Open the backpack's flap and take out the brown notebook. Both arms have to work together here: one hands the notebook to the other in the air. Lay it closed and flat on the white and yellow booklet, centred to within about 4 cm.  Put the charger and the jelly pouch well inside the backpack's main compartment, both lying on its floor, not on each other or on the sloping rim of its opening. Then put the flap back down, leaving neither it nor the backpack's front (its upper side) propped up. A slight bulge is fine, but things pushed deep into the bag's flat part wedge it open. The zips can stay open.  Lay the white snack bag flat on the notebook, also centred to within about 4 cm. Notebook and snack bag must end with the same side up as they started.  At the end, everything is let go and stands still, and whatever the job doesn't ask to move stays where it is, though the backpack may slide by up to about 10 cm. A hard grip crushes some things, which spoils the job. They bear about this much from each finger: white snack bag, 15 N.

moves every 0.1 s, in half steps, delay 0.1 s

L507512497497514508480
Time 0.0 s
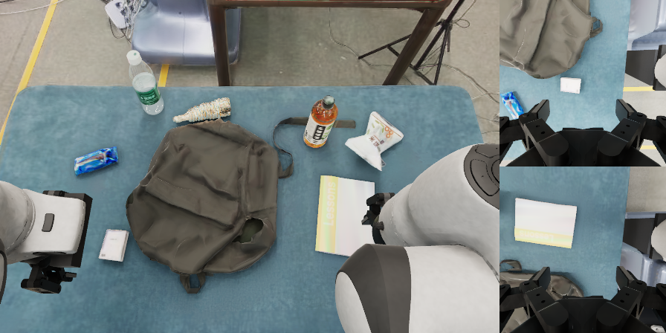C568 R550647271501600498501498400085e551561154 L424644273498600502500502400085e427561153

L512522496496528517480
L517534492495540523484
L522542492494546527493
L520546494494548527500
L519548496493550529500
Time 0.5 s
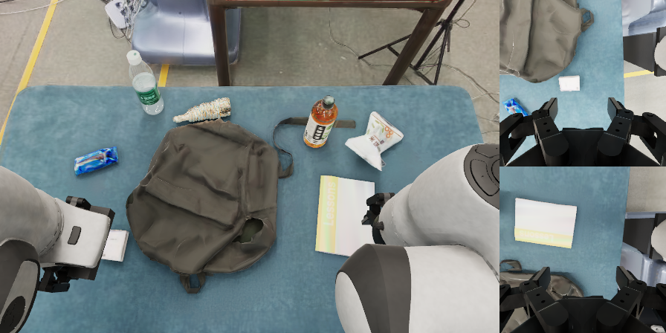C568 R550647271501600498501498400085e551561154 L427648271488599501482499402065e427561153

L517548496493550529500
L517548496493550529500
L518548497492550528500
L518548497492550528500
L518546497492550528500
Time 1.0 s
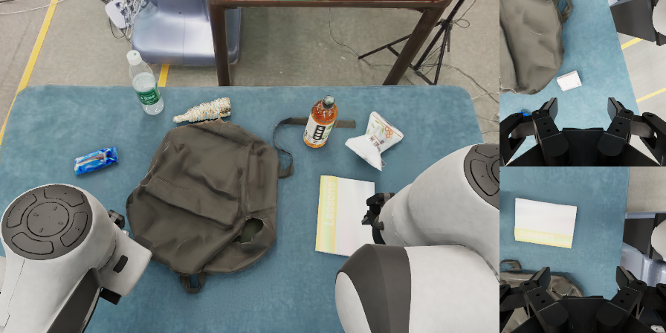C568 R550647271501600498501498400085e551561154 L430655269471596504455490411065e426561154

L519546496492550528500
L521546497492550528500
L521548497492550528500
L521548497492550528500
L521548497492550528500
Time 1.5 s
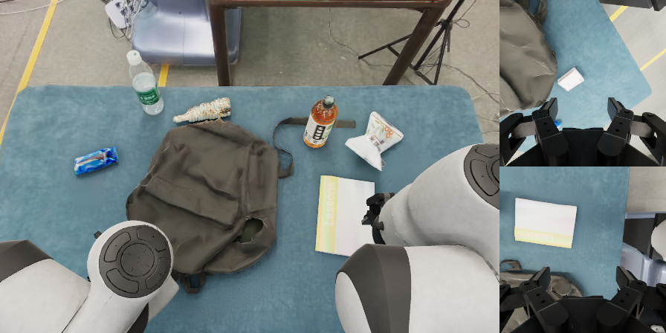C568 R550647271501600498501498400085e551561154 L434662268456589511434477428065e427560156

L522548495490550527500
L522548495490548527500
L522548495490548527500
L522548495490550527500
L522548495490550527500
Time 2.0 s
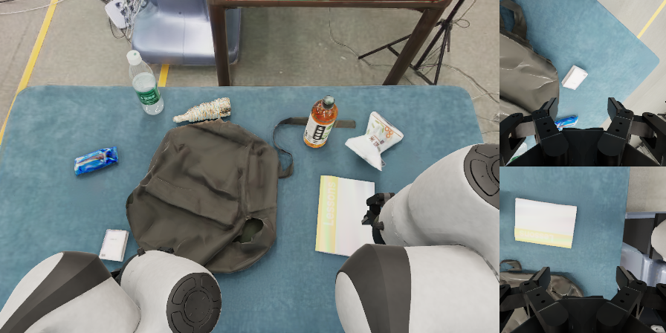C568 R550647271501600498501498400085e551561154 L438669267446581523422462451065e428559159

L523548493490550527500
L523548493490548527500
L524548492489548528500e511486545
L524550492489548528500e511484550
L525550490490548527500
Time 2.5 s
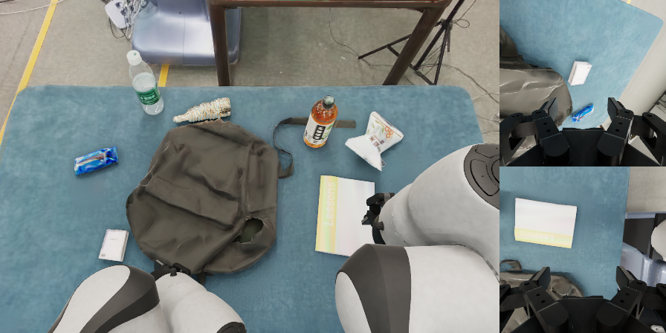C568 R550647271501600498501498400085e551561154 L441675267442573536419448474065e430557162

L528552490490546527500
L526552488493546526500
L528552490493544526500
L526554488493544526500
L526554488491544525500
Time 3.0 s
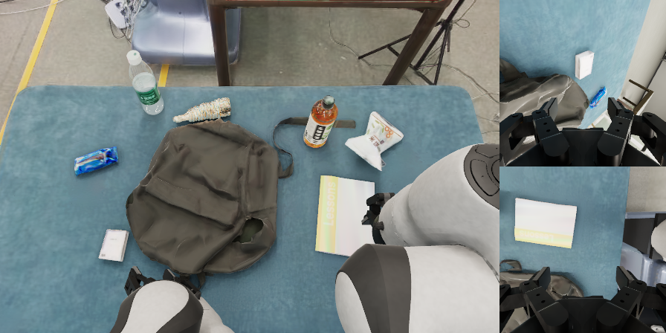C568 R550647271501600498501498400085e551561154 L446682266443563553428431504065e433556169

L526556488491542525500
L524556489491542525500
L523556491491542525500
L520554491491540525500
L517552492493540526500
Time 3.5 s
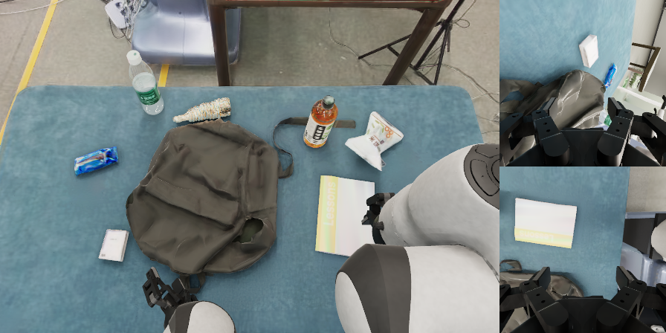C568 R550647271501600498501498400085e551561154 L451689264451556567446420527065e437554178

L512540493495526518500
L510540495496524517500
L509536497496524517500
L511534498496524517500
L507528497495514511500
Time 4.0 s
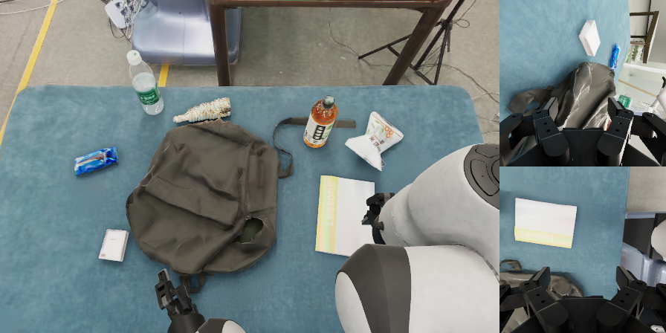C568 R550647271501600498501498400085e551561154 L454694263458552574463416538065e440554187

L507528497496512509500
L509524501499514509500
L511524502498516511500
L510528499498518511500
L510526499496514509500
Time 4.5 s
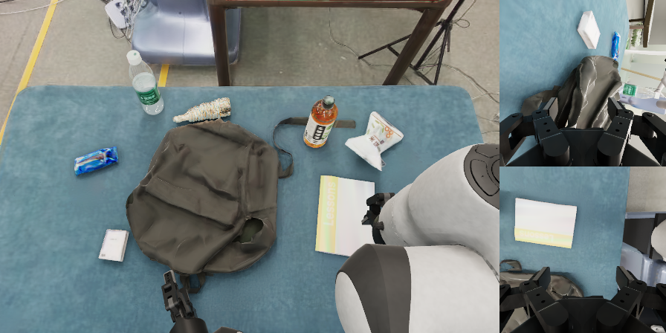C568 R550647271501600498501498400085e551561154 L456698262464551578475414544065e442555194

L506522499498508506500
L502516501
L502512504
L504510505
L504508505
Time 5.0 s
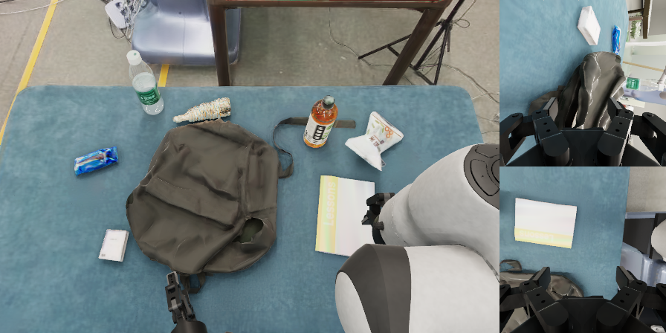C568 R550647271501600498501498400085e551561154 L456700262467550580481414546065e443555199

L501508503
L500508500
L498506499
hold
hold
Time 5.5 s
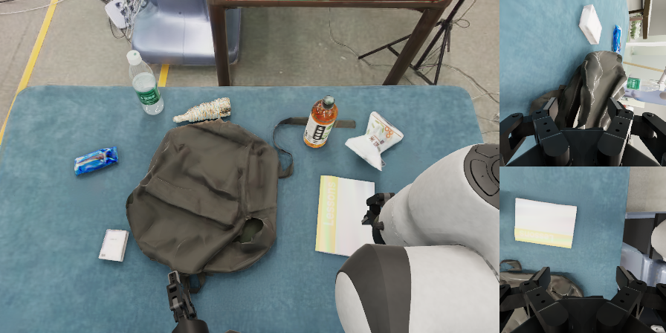C568 R550647271501600498501498400085e551561154 L457701262466550580480414546065e444556202

hold
L499496502
L499496502
L499496502
L499496502
L499496502
L499496502
L499496502
L499496502
L499496502
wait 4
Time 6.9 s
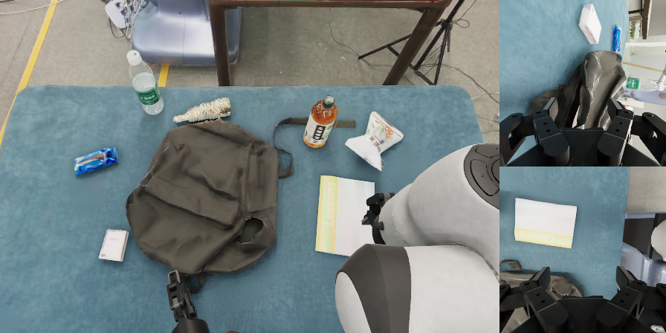C568 R550647271501600498501498400085e551561154 L457701263466550580480413546065e444556203

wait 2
L506502520
L512502544
L518504561
L520510572
L521516568494498501500
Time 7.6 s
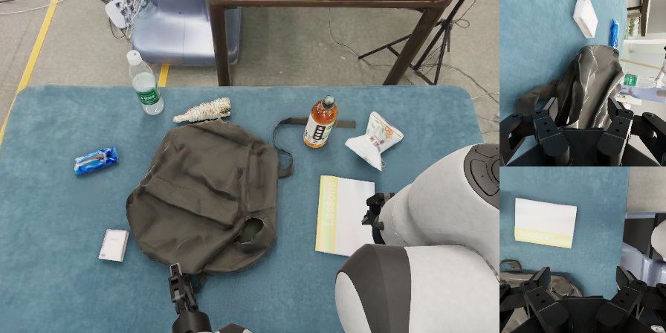C568 R550647271501600498501498400085e551561154 L458699268468549581480413544065e443556204

L520524561493498503500
L517512551493498503500
L516498546495498504500
L515472536495498504500
L513452528495500504500
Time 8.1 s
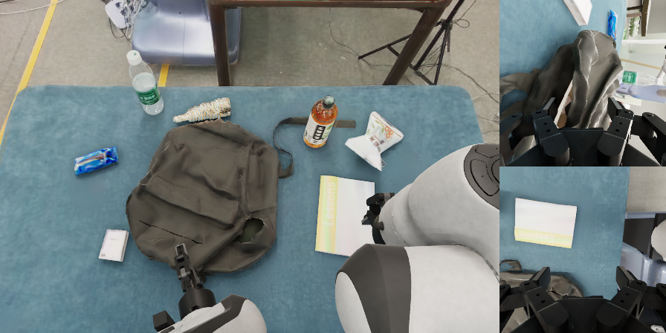C568 R550647271501600498501498400085e551561154 L460698277468549581480413544065e442557208

L513428528
L511406531
L514394545494498498500
L515392555491500496500
L518398571484502495500
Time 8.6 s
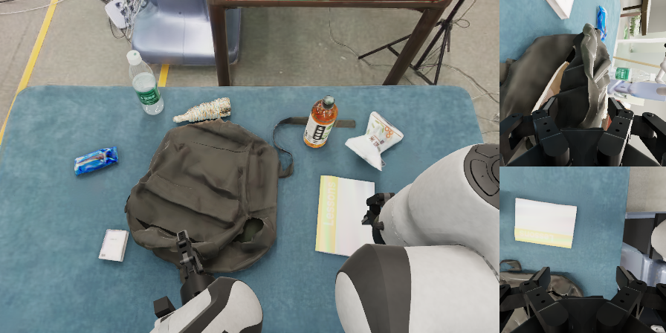C568 R550647271501600498501498400085e551561154 L463687283468551580480414547065e440554194

L521408582478506493500
L525432590470512491500
L528456594467518488500
L526478578469516489500
L529500580468518491500
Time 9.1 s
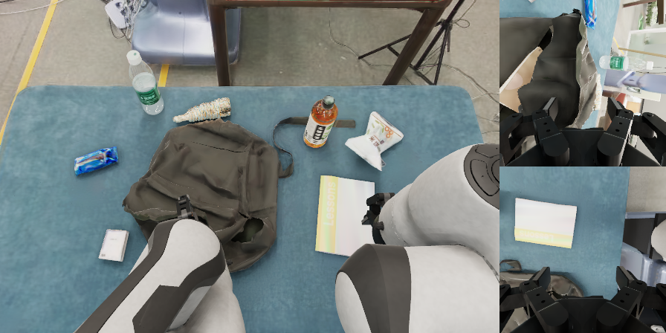C568 R550647271501600498501498400085e551561154 L465672296474560575480420557065e436554183

L537518583463522491500
L540528575466520490500
L540540585466522490500
L543548592465524492500
L542548582469520492500
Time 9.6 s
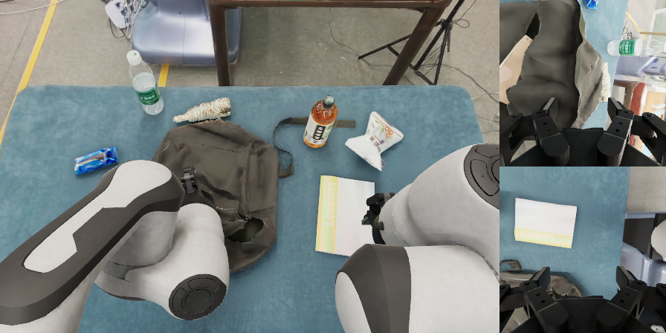C568 R550647271501600498501498400085e551561154 L468670309484573567484431571065e434553194

L544554587472522492500
L546558591472524492500
L544554580477522492500
L545556586481522493500
L547562590484524495500
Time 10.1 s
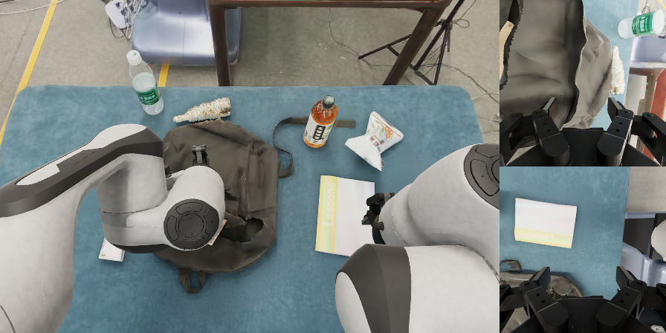C568 R550647271501600498501498400085e551561154 L472677322493583555493444583065e432557213

L544556580487522494500
L545558586490516494500
L546560591493512493500
L540550578494508494500
L541550581496506495500
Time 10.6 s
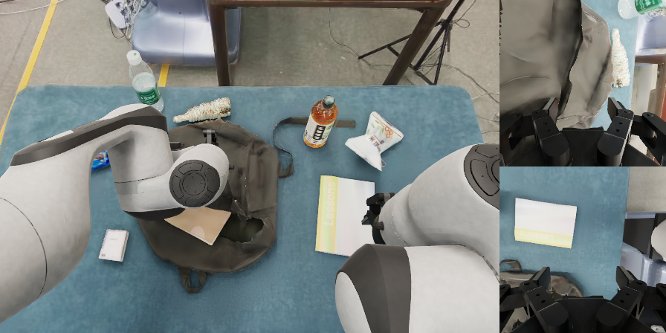C568 R550647271501600498501498400085e551561154 L476685335498586551501449586065e430563229

L540550583495506497500
L542550586497504498500
L542550591
L538542570
L532534549
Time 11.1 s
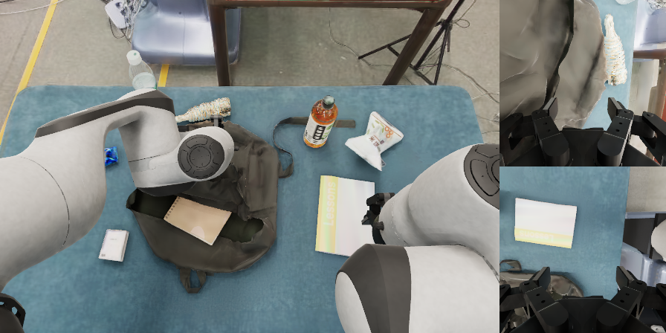C568 R550647271501600498501498400085e551561154 L480690347501586551501449586065e429570239

L523482520503502499500
L516430498509502501500
L507392471513504501500
L500368445519504500500
L489394414517506499500
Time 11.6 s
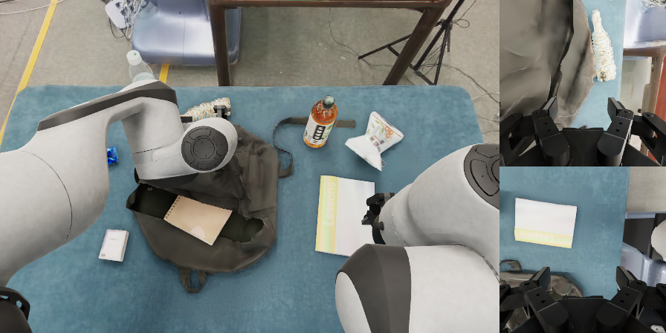C568 R550647271501600498501498400085e551561154 L482684350501584554502446584065e430570238

L480428394517508499500
L472460385516508498500
L478484412509504497500
L480490416508504495500
L485488416509506494500
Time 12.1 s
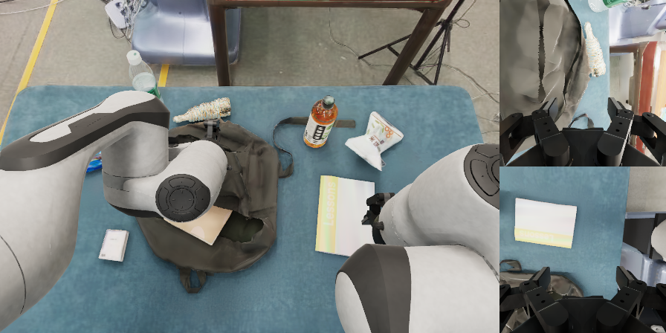C568 R550647271501600498501498400085e551561154 L478672335504578563507437577065e430560221

L484486407512508493500
L490486427509506494500
L488482426510504495500
L487478420512506493500
L486480410514508493500
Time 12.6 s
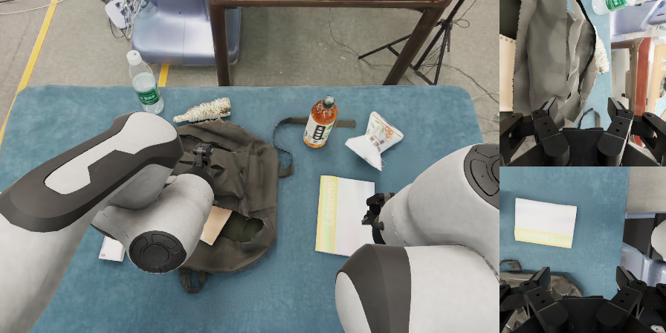C568 R550647271501600498501498400085e551561154 L475672322508574567511433573065e431556212

L494480427510506495500
L501488425512506493472
L500494419513508494472
L496504410516508494476
L493520410519504493485
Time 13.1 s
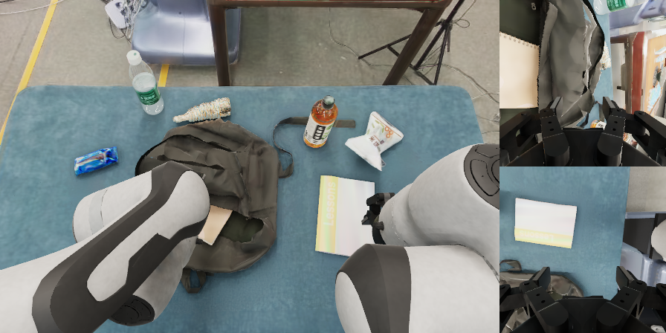C568 R550647271501600498501498400085e551561154 L470672307514569571515428567048e432554199

L494532413519502493494
L495542416517500492500
L496554424517500492500
L498562432515500491500
L500562441514500493500
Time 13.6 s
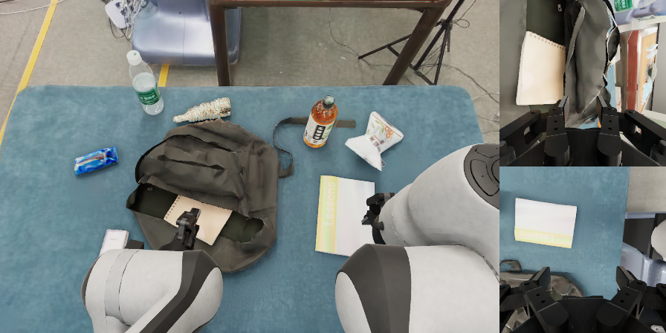C568 R550647271501600498501498400085e551561154 L468680292516562577515421560037e432553189

L506548457509500494500
L511544464509500494500
L513542473506500494500
L513544475504500493500
L513544475503500495500
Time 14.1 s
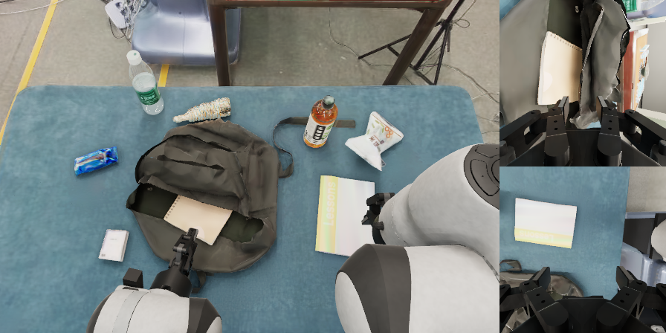C568 R550647271501600498501498400085e551561154 L466688284517556581514417554037e433553190

L515540481
L515534484
L514530485502498494500
L513528487502498494500
L513528487
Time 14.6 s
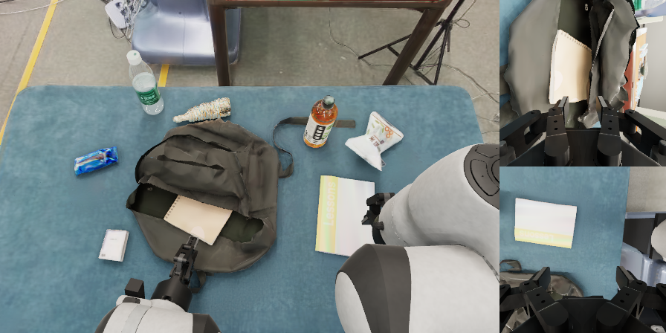C568 R550647271501600498501498400085e551561154 L466693281518554582513416553037e434553194

L514528485
L514522490
L514518493
L514514497
L514512497
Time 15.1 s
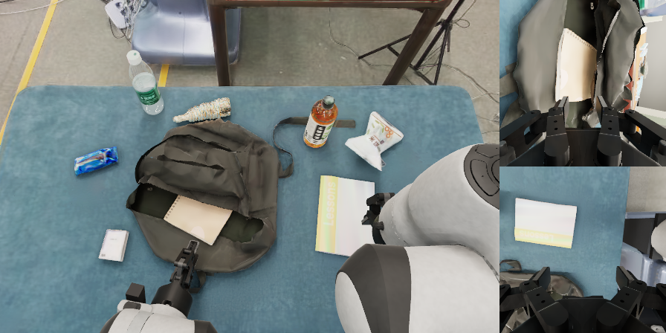C568 R550647271501600498501498400085e551561154 L466695279518554582513416552037e435554196

L514510497
L514510497
L511510498
L507508500
L503504502
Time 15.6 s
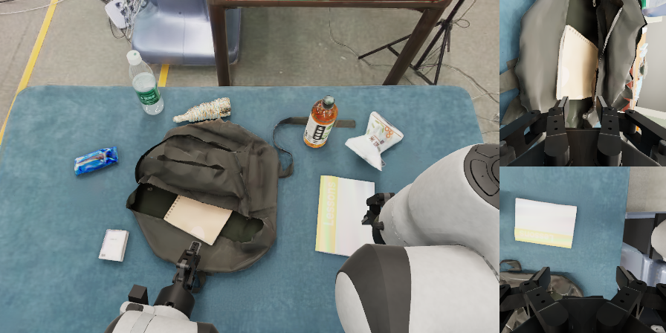C568 R550647271501600498501498400085e551561154 L467696278518554582512416552037e435554198

L502502504
L501498506
L502498504
hold
hold
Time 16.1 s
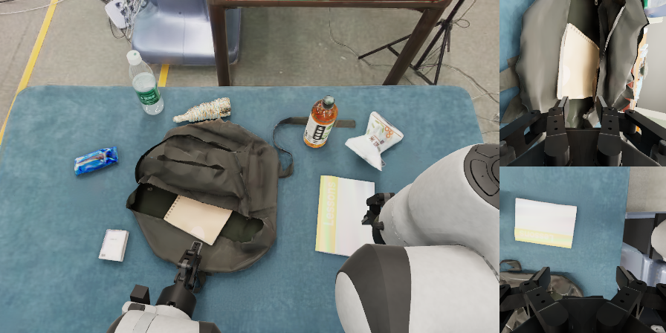C568 R550647271501600498501498400085e551561154 L467697279518554582511416553037e436554200

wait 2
L502524508498492492500
L505544515499486483500
L505546515498488484500
L507558514495488485500
L507556514495488485500
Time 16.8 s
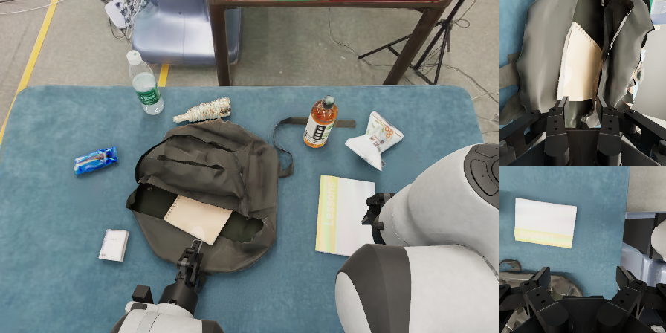C568 R550647271501600498501498400085e551561154 L468700280517552584503415552037e437556206

L505550518495488485500
L504546517497492491500
L500540514497494493500
L500532514
L499524513
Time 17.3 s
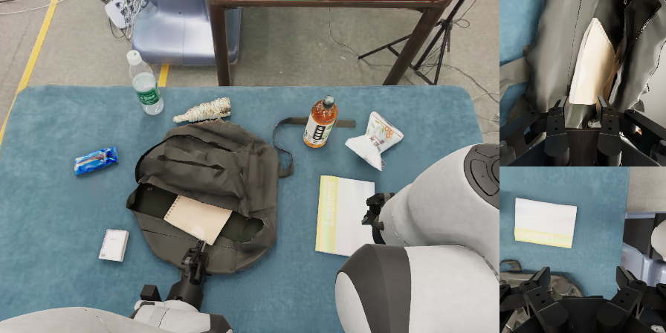C568 R550647271501600498501498400085e551561154 L469707281517553583495416554037e440559218

L499520513
L499520513
L500520514
L501522513
L500516512
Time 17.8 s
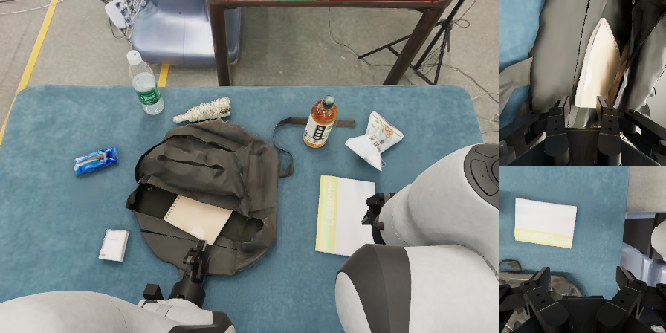C568 R550647271501600498501498400085e551561154 L469711282516553583494416554037e441562223

L500512512
L501508510
L501504510
L501504510
L501504510
L499504509
L501504510
L502504516
L506502520
L509502527
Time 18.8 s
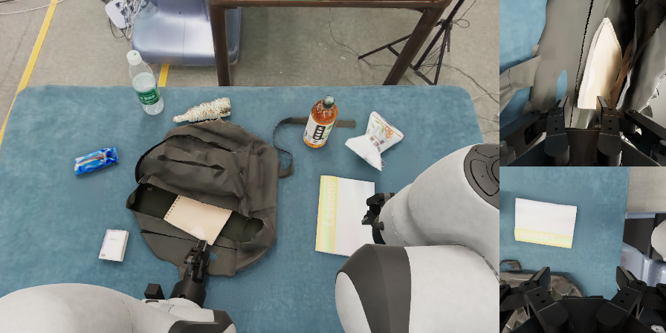C568 R550647271501600498501498400085e551561154 L469712283515553583494416554037e442563225

L511504531
L512506534
L512506536
L515504540
L516502541
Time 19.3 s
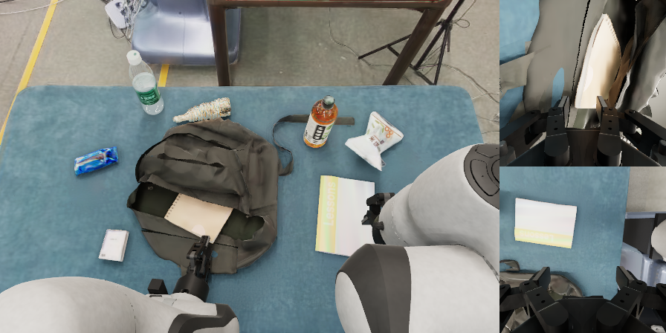C568 R550647271501600498501498400085e551561154 L471712286516552584492416554037e442564226

L511504531499504502500
L508504524505504503500
L505502522509504504500
L506500520511502502500
L508496522515502503500e518514516
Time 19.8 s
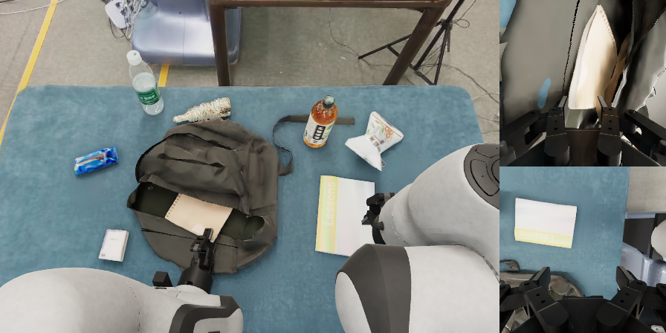C568 R550647271501600498501498400085e551561154 L473711290516550585491415551037e442565228

L511494524517502504500e522516517
L510494521515500503500
L508496517511500502463
L505498515506500502463
L502496516504500500467
